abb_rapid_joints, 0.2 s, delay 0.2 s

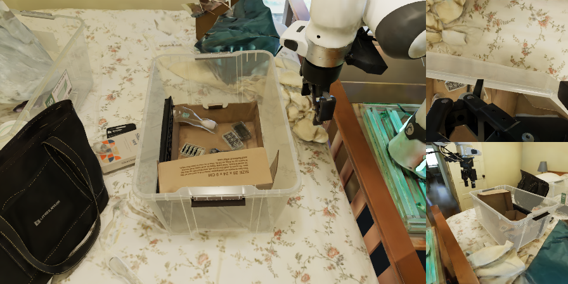R joints 3 -20 11 -142 -1 115 5, 388 85 349, -7 -10 -99, -16 98 -9, 87. Camera 601 669 908, 2 -65 -76, -100 -3 0
MoveAbsJ [3.4,-20.2,10.8,-141.6,-1.0,114.7,4.8], vmax, fine, tool0;
g_MoveTo 87.0;

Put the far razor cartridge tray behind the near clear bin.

MoveAbsJ [-2.2,-7.0,7.6,-130.3,-4.3,121.8,8.1], vmax, fine, tool0;
g_MoveTo 82.6;
